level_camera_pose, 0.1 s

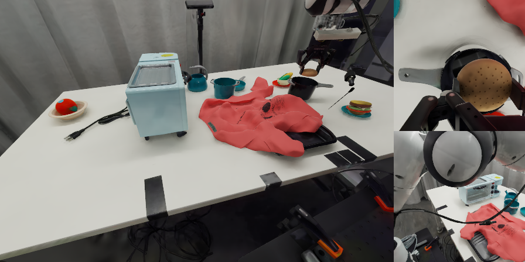R 507 268 744, 1 100 -4, -99 1 16, 63. Camera 399, -2 62 78, 100 4 0
R627567436501600496401501516063

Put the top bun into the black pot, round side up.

R628567439500600500401500514023
